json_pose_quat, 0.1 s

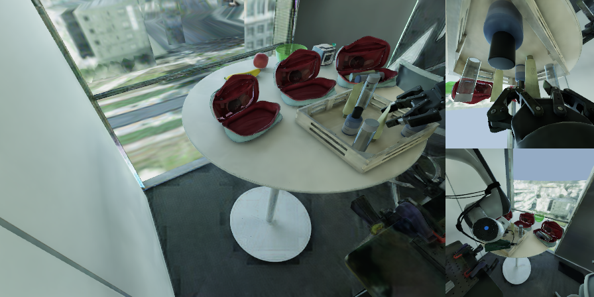R 408 -56 98, 51 57 -65, -73 69 3, 61. Camera 146 562 500, 67 -26 -70, -43 -90 -8
{"arm": {"position": [0.408, -0.056, 0.098], "rotation": [0.382, -0.353, 0.835, 0.177], "gripper": 0.061}}

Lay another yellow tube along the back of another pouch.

{"arm": {"position": [0.411, -0.052, 0.097], "rotation": [0.390, -0.355, 0.833, 0.165]}}
